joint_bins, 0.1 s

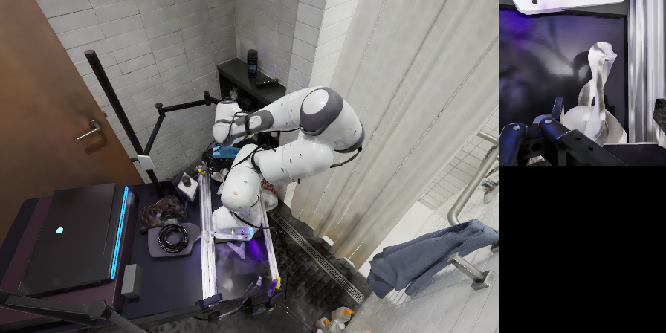R joints -25 49 106 -171 -42 122 38, 82 -208 102, 17 32 -93, 98 -1 17, 88. Camera 53 470 986, -9 -62 -78, -99 15 0

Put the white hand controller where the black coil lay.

132 135 139 131 137 120 135 255
